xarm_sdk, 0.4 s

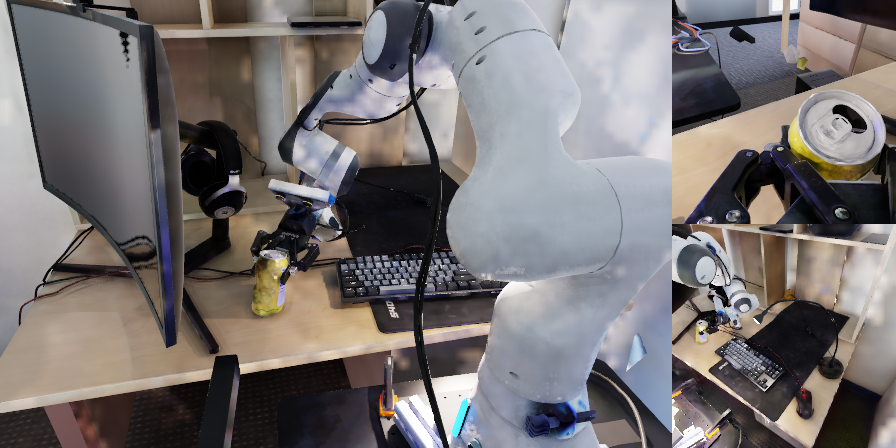R 395 308 73, -81 50 -33, 51 86 4, 61. Camera -343 291 579, 87 -14 -47, -16 -99 0
arm.set_servo_cartesian([395.2, 308.3, 72.5, 172.7, -70.8, 156.1])
arm.set_gripper_position(590)

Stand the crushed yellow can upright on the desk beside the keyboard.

arm.set_servo_cartesian([395.2, 308.3, 72.7, 172.7, -70.9, 156.1])
arm.set_gripper_position(850)
